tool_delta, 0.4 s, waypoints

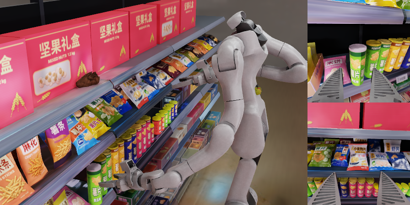R 135 621 2022, -87 34 36, 37 -3 93, 119. L -217 952 1523, -70 37 61, 65 -1 76, 86. Camera 785, 0 34 94, 100 0 0

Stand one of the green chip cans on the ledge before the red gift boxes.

L495496506499500501501
